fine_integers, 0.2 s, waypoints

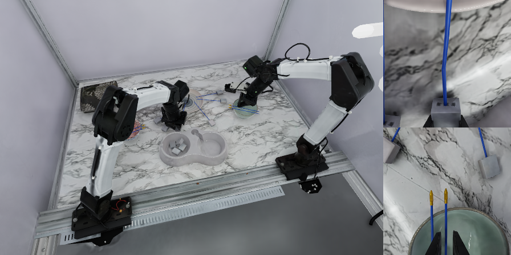R 305 -243 86, 22 30 -93, 84 -54 2, 12. L 295 60 22, 1 -13 -99, -46 -88 11, 23. Camera -263 151 768, 58 -16 -80, -27 -96 0
30507,-24344,8610,-25716,-14160,-5138,1191,29533,6009,2189,29293,-7195,642,2272

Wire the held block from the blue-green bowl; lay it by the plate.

30513,-24342,8619,-25716,-14160,-5141,1176,29537,6005,2212,29296,-7195,634,4400
